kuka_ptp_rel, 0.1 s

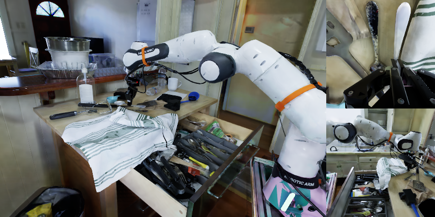R joints -9 55 -14 -54 19 116 -32, 788 -219 58, 14 5 -99, -14 99 3, 8. Camera 242 649 442, 34 -87 -37, -92 -38 6

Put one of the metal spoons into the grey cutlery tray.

PTP_REL {A1 -0.02, A2 0.01, A3 0.08, A4 -0.13, A5 0.04, A6 0.13, A7 -0.14}
GRIP(0.3)
